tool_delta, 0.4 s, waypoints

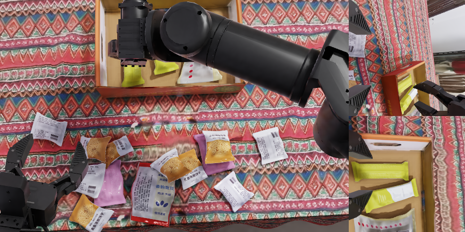R -77 922 378, -11 97 23, 99 10 3, 59. L -230 910 190, 11 50 86, 99 6 -16, 88. Camera 1016, 0 97 26, 100 0 0

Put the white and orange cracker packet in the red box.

R492592458501500500501 L485516484489448514499
